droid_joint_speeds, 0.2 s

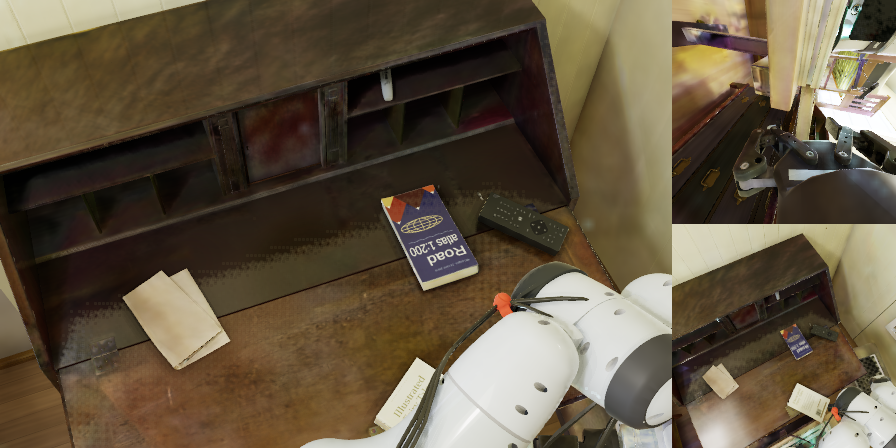R joints -66 59 -22 -103 39 75 -101, 124 -292 -39, 39 90 -21, -4 24 97, 80. Camera -158 84 1198, 53 -17 -83, -32 -95 -1

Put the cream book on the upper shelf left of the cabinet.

[0.12, -0.17, 0.01, -0.34, 0.06, 0.16, -0.07, 0.09]
